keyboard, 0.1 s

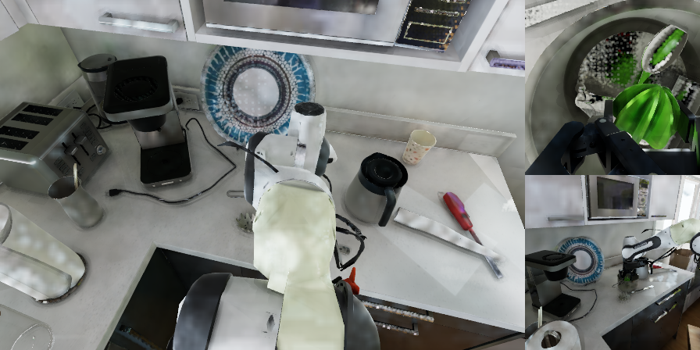R 107 734 521, 1 100 1, -85 0 53, 58. Camera 798, 0 77 64, 100 0 0

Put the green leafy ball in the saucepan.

> x40
